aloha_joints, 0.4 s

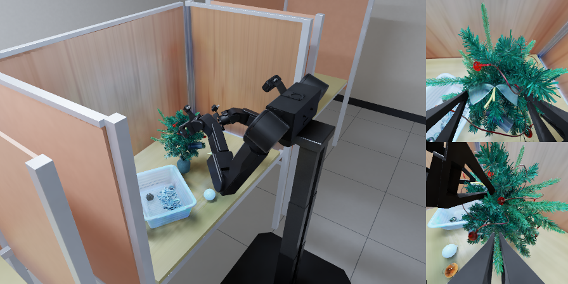R joints -19 18 15 -91 -32 32 39, 493 -85 286, 61 70 -37, 76 -66 0, 8. L joints 27 3 -31 96 1 29 -66, 531 27 330, 82 -12 -57, -9 -99 8, 100. Camera -400 1078 1197, 49 -67 -56, -81 -59 0
[0.464, 0.046, -0.547, 1.681, 0.017, 0.509, -1.158, 1.00, -0.329, 0.318, 0.268, -1.596, -0.558, 0.560, 0.680, 0.08]

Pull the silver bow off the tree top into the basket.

[0.472, 0.031, -0.555, 1.672, 0.018, 0.503, -1.167, 1.00, -0.328, 0.319, 0.272, -1.594, -0.558, 0.557, 0.694, 0.00]
